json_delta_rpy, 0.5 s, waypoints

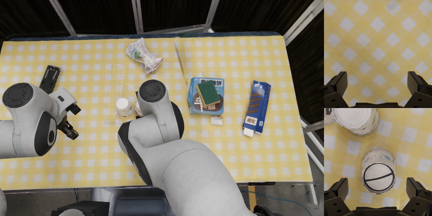R 423 -53 119, 0 0 -100, 33 -94 0, 76. L 370 265 172, -1 3 -100, -66 -76 -1, 76. Camera 209 -91 1012, 29 2 -96, 6 -100 0

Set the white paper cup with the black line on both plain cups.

{"right": {"position": {"x": 0.2, "y": -2.0, "z": -51.9}, "rotation": {"roll": 0.1, "pitch": -0.3, "yaw": -0.3}}, "left": {"position": {"x": -2.2, "y": -0.9, "z": 2.4}, "rotation": {"roll": -1.9, "pitch": -0.7, "yaw": -0.1}}}
